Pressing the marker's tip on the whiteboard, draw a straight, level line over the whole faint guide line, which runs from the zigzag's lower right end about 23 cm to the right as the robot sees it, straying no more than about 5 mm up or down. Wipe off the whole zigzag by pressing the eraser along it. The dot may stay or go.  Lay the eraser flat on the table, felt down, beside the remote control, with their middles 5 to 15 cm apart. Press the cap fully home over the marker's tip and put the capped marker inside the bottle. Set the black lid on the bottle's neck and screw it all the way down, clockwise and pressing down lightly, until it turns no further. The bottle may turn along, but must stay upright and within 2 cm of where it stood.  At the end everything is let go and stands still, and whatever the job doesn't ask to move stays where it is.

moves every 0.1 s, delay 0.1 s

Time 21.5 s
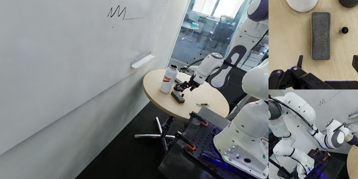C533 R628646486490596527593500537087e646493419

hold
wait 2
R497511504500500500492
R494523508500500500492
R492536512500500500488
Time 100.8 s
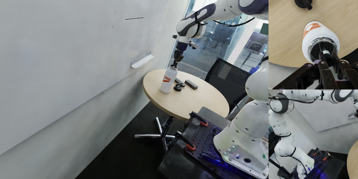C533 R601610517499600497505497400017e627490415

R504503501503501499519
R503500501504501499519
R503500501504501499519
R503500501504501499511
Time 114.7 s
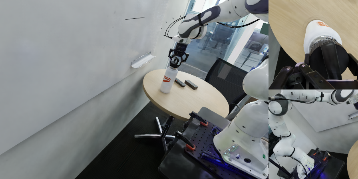C533 R602611517500600499596499474068e634490417

R498513504501503500490
R498516502501503500490
R498519501501503501490
R499518502501509501490
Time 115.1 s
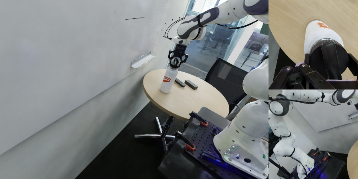C533 R601613517500600498596499473068e634492418

R499513502502515501490
R499513501501529500490
R499513500501541500490
R500512499501551501490
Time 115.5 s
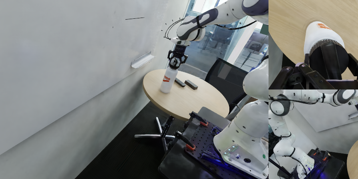C533 R601614518501600499591499459068e633492418

R500512498501556501490
R500512498501559502490
R500512498501560502490
R500512498501561501490
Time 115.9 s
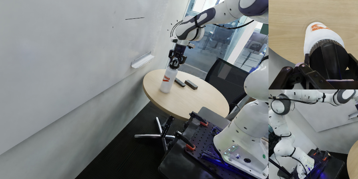C533 R601614518501600499552499415068e629492418

R500512498501561501490
R500512498501561501490
R500512498501561501490
R500512497501561501490
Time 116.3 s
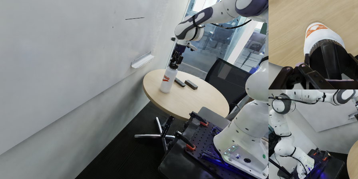C533 R601614519501600499503499400068e626492417

R501512497501561501490
R500510498502561501490
R500506498502561501490
R500506497502561501490
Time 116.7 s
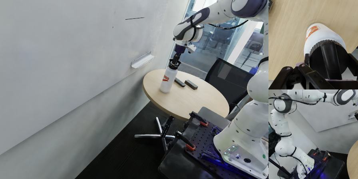C533 R601615519501600499447499415068e622493417

R500506498502561501490
R500506498502561501490
R500506498502561501490
R501506498502561501490
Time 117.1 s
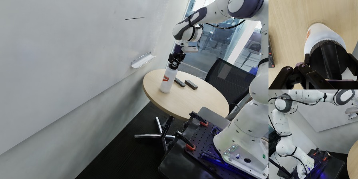C533 R601615519501600499409501459068e619493416

R501506498502561501490
R501506498502561501490
R502506498501561500490
R503506498501561500490
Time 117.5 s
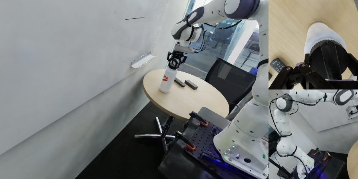C533 R600615519501600499401501516068e615493415

R504506498501561500490
R504506497501562501490
R504506497500562501490
R504506496500561501490
